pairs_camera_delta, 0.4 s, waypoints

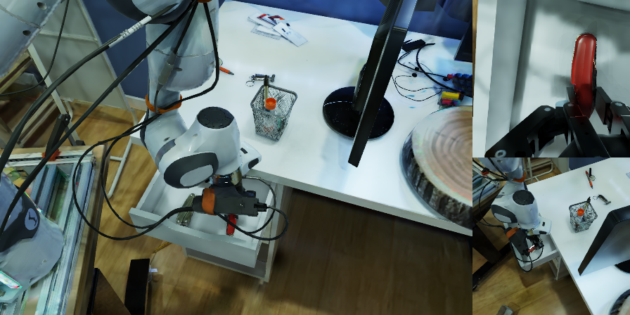R -12 144 985, 9 65 76, -99 -3 14, 25. Camera 748, 0 -63 -78

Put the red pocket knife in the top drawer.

position x=-3 y=+6 z=+12 rotation rx=+1.2 ry=+0.4 rz=+0.1 grip=-25
